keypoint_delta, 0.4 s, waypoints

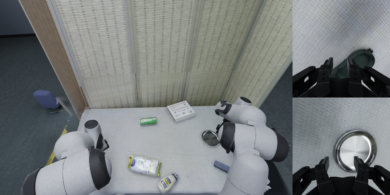R 533 1018 631, -17 98 -6, -93 -18 -32, 52. L -356 987 469, -13 99 0, -75 -10 -65, 30. Camera 1106, -2 71 70, 100 3 0

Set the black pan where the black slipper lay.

R502510507490499496498497502 L503500501508501502501499497
